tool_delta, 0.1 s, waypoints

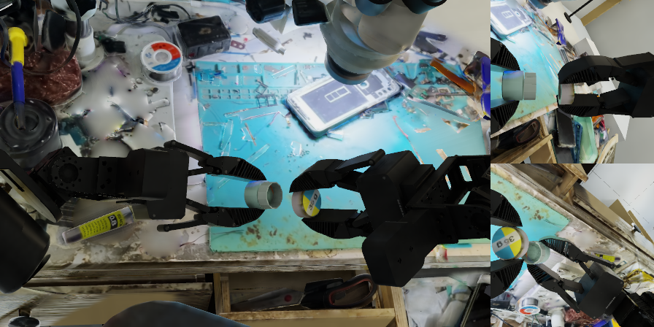R 178 748 428, -62 72 32, -48 -67 57, 36. L 119 788 453, 95 29 13, -1 44 -90, 31. Camera 872, 12 84 53, 99 -14 0

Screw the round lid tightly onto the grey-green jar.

R505508504493505493464 L500500500500499500469
